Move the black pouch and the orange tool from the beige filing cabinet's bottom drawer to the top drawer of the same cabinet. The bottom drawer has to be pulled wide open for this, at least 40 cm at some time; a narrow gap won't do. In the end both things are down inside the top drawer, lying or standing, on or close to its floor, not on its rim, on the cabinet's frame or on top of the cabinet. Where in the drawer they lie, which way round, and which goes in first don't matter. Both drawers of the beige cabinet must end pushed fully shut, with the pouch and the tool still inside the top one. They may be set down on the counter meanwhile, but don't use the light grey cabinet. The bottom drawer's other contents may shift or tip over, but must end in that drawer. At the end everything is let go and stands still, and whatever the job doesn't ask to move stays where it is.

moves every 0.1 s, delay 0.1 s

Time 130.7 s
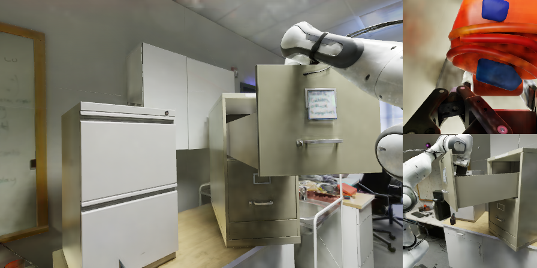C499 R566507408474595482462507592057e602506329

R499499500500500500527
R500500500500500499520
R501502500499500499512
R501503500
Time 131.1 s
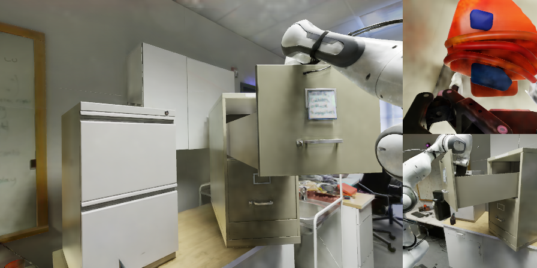C499 R566506408473595483461505592082e602506329

R501503500
R501503500
R501503499
R501503499
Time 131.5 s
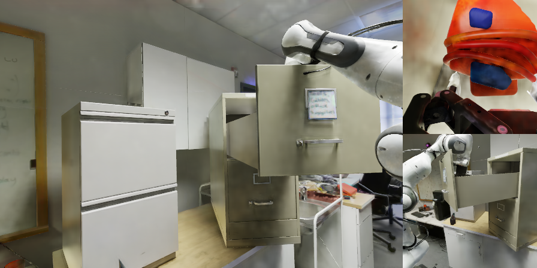C499 R566506408473595483461505592084e602506330

R501502499
R501502499
R501502498
R504489502502501502500
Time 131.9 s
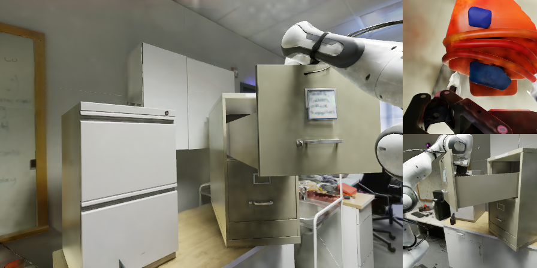C499 R566507408473595483461506592084e602506330

R507476505504502506500
R507461514508502512500
R507450522511503517500
R502443528515503521500
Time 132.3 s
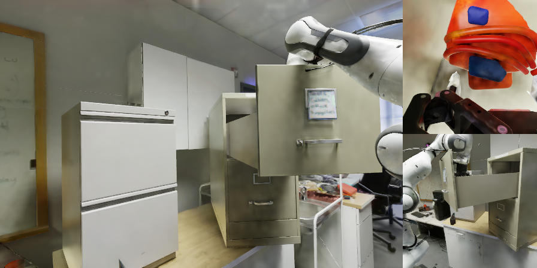C499 R567500411468594488463499593084e605507332

R497439532518503523500
R490435528521503522500
R485433523522504521500
R475428514523505518500
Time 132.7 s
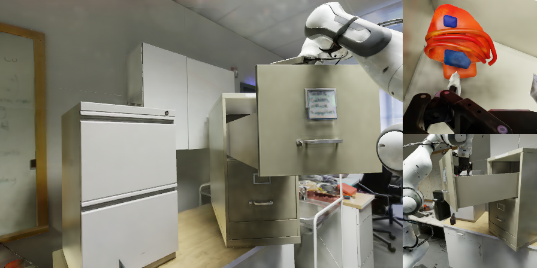C499 R566484420449586506468474591084e608507335

R469426506524506516500
R461425498524506513500
R457427492524507512500
R451433486523508509500
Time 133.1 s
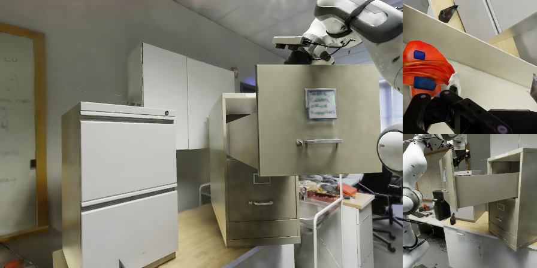C499 R557466422439575525476453585084e607507333

R447440482522508507500
R450454481518508504500
R453466481515507502500
R456475483513506501500
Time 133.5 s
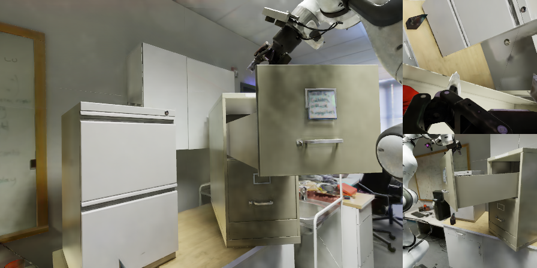C499 R540448415438564545484434573084e599506325

R468483491509505501500
R468489492508505501500
R466492492507505500500
R462493490508506499500
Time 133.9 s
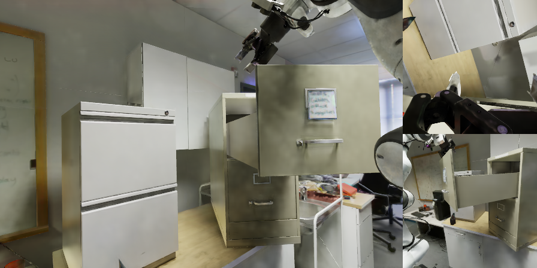C499 R529444409439561551486428568084e593507320

R468494493507506498500
R469501494506507496500
R468506496506507495500
R464508494506506495500
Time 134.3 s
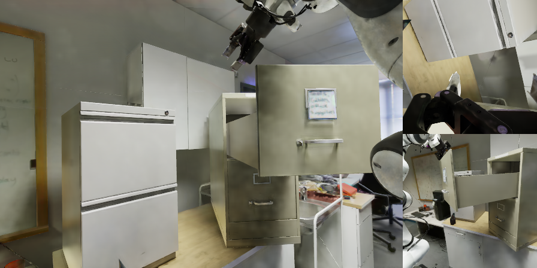C499 R519445404442560555485426566084e589508317

R472506497505506496500
R473514500504506494500
R474521503502506493500
R471527503501505492500
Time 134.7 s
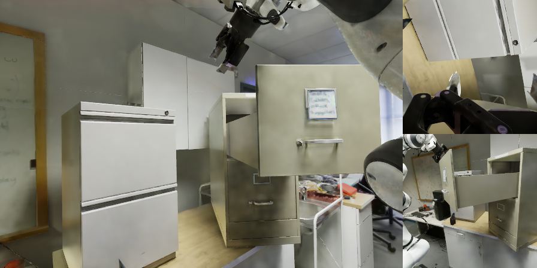C499 R509448400446562557483426565084e584509314

R477523505501505494500
R479528506500504493500
R480532507499504492500
R478538507498504491500
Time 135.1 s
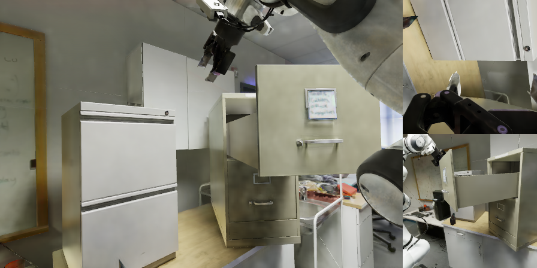C499 R501456399451566557479428566084e579511313

R483532508498504493500
R484535508497504492500
R484538508496504492500
R482543509496503491500
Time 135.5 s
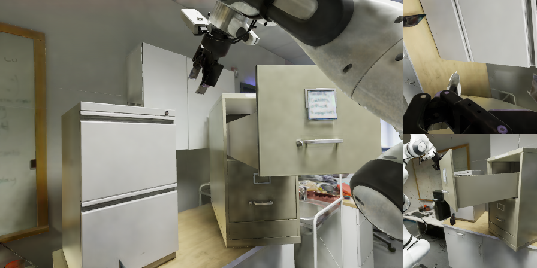C499 R494465398456571555475431568084e575513311

R487535509497503493500
R487537511497503493500
R487539512496503493500
R485544513495502492500
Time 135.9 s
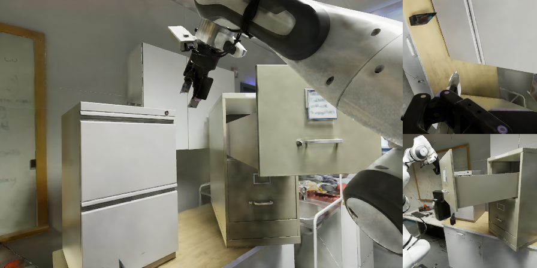C499 R488475398460576552471436571084e571515310

R489537513496502493500
R489538514496502494500
R489540515495502494500
R487545515494501494500
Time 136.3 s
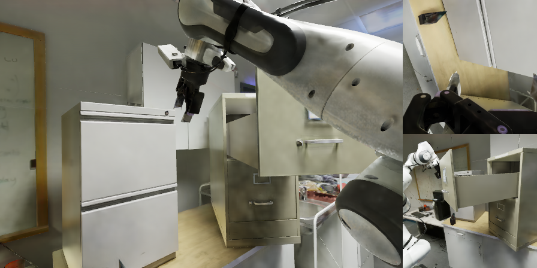C499 R483486400465581547468442575084e568517311

R490537515495501495500
R491539517495501496500
R490540518494500496500
R488545519493500497500
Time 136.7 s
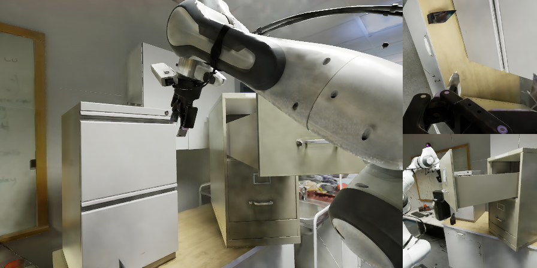C499 R479498402469585542465448578084e565518311

R490537518494500498500
R489538519494499498500
R488539520494498498500
R486544522493498498500
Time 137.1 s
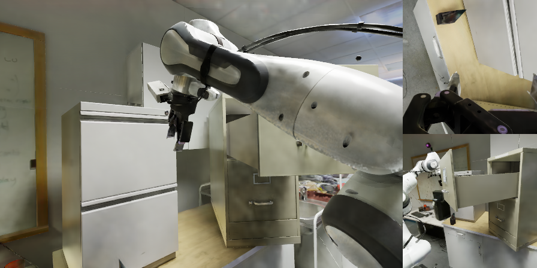C499 R476509405471589536464455582084e563520312

R489536520495498498500
R488538520495498498500
R487540520495497499500
R485545520494497499500
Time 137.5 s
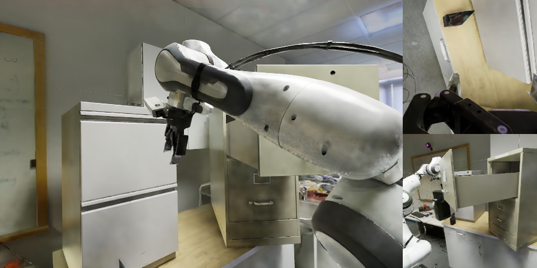C499 R472521408473592528463463585084e560522315

R488537520496497499500
R487539520496497499500
R486540519496497500500
R483545519495496500500
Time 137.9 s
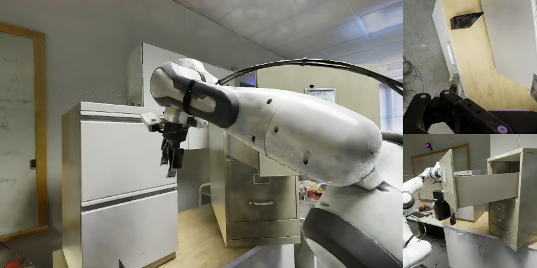C499 R469532410475594521461470587084e557524317

R486538520496497501500
R486539520496497501500
R485541519496497501500
R483546518495496501500
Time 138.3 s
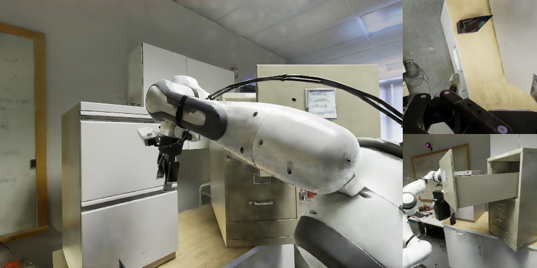C499 R466542411476596515459476588084e555526319

R486539518497497501500
R486540518497497502500
R485542516496497502500
R483547514495497503500
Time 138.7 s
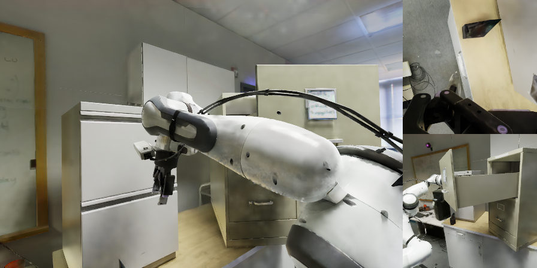C499 R461555411476597508457482588084e552529321

R486539516497497503500
R486541516497497503500
R485542515496497503500
R483547514495497503500
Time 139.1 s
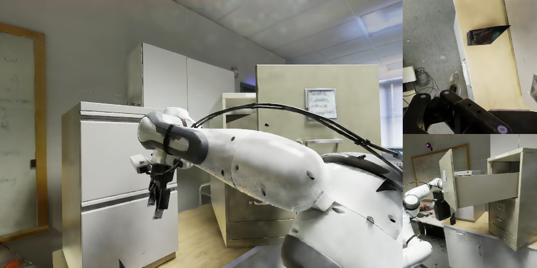C499 R458565411476597503456486589084e549532321

R486539515497498503500
R486541516497498503500
R485543515496498503500
R484548514495497503500
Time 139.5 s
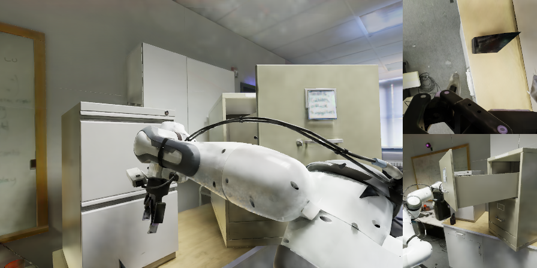C499 R453577409475597496454492588084e546536323

R487540516497498503500
R487541517497498503500
R487539516497498503500
R487538516497498504500
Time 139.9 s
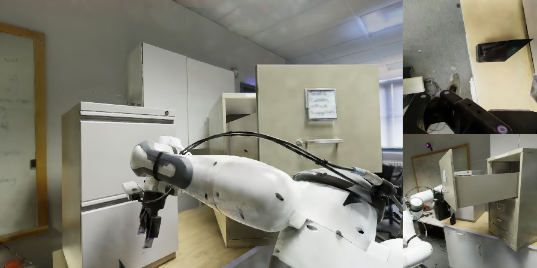C499 R449588408475596489453497588084e544539326

R488535517498498504500
R490528518499498503500
R492524518500499503500
R492520518500499503500
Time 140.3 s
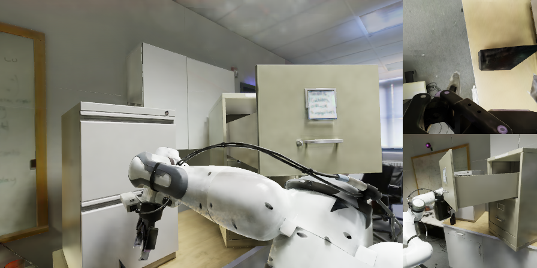C499 R447595408474596486452500588084e542542327

R492518518500499503500
R493517518500499503500
R493516519501499503500
R493516519501499503500
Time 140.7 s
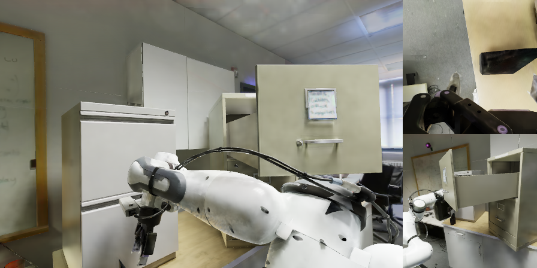C499 R445599408474595484452502587084e541544328

R493516519501498503500
R494515519501499503500
R495512519
R496509519502499502500
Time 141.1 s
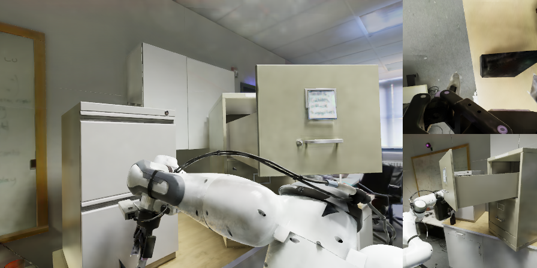C499 R444602408473595482451503587084e541545329

R496508519502499502500
R497507519502499502500
R498508519
R498508517
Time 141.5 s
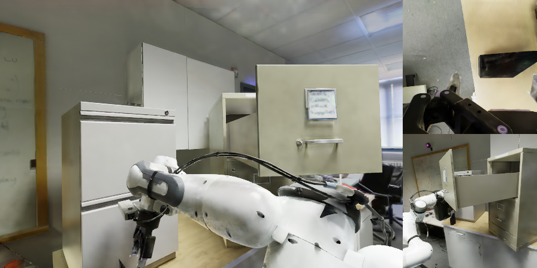C499 R444602409473595483451502587084e540546330

R498506512
R498502505
R498499500
R498497498
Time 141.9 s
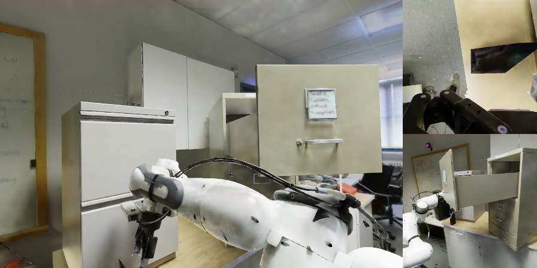C499 R444604413472595484450500587084e540548332

R500497498
R501498499
R502499499
R502499499
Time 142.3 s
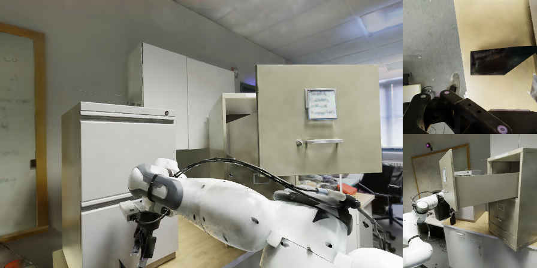C499 R443604413472595484450500586084e539548332

R502499499
R502499499
R502499499
R502499499
R500508499
R499516498499499500500
R497524497
R494530497500498501500
R492534497
R492535496501497501500
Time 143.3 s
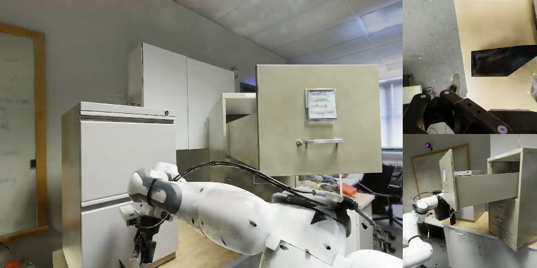C499 R442610412472594483450501587084e538550331

R492534496
R491533495
R491531496
R491529496
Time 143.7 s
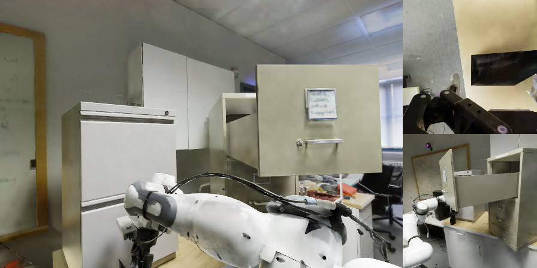C499 R440618411472594483449500586084e537553330

R492526496
R493523497
R495516498
R497511499
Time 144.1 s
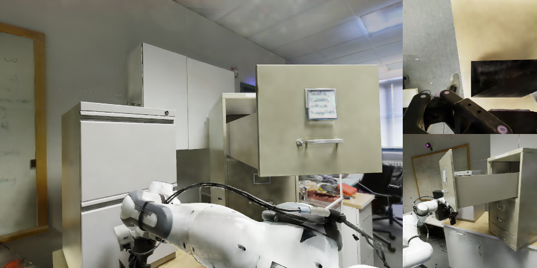C499 R438624410472595483449500586084e535555330

R498507499
R498505499
R498504499500498501460
R498504499500498501460
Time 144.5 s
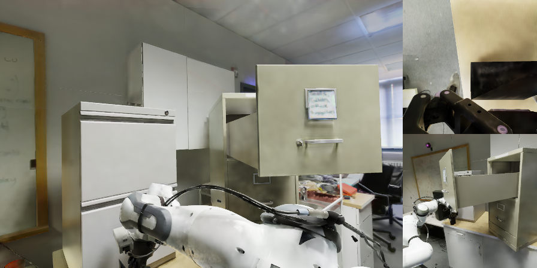C499 R438625410472595483449500586083e535556330

R499504499500499500460
R499504500500499500460
R500503500500499500460
R500503500500500500460
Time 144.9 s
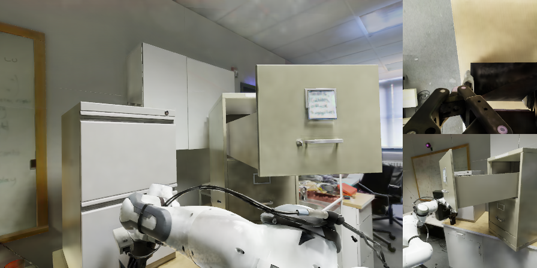C499 R438625409472594483448500585054e535556330

R500504500500500500460
R500504500500500500460
R500503500500500499460
R500503500
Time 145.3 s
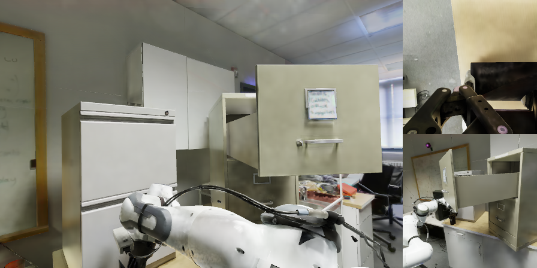C499 R438625409472594483448500585053e535556330

R500503500
R500503500
R500503500
R500496500
R500489500
R500480500
R500471500
R500462500
R502455501
R504459500
R506465500
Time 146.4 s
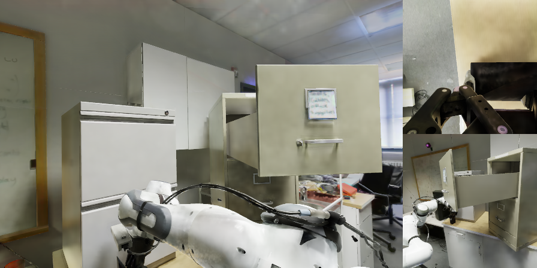C499 R436621410471594484447498585053e535556330

R506472499498502498490
R507476499498502498490
R507477499498502498490
R507477499498502498490
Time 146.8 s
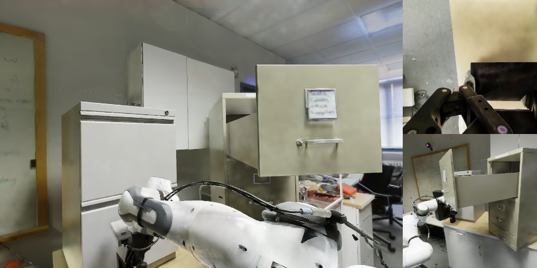C499 R436619410471594484447498585053e536555331

R506479499
R505484499
R503492499
hold
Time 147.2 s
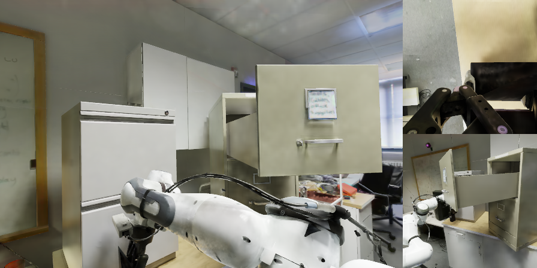C499 R438613410472594483448500585053e537553332

R500504499
R499505500
R499505500
R499505500
R499504500
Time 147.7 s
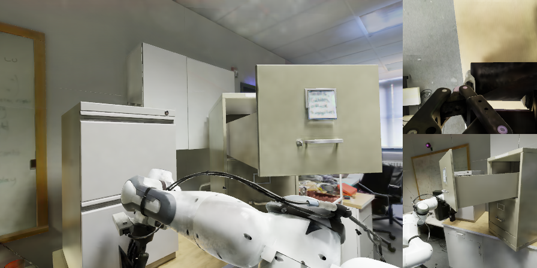C499 R438613409472594483448500585053e537552332

R499503501
R499502501
hold
hold
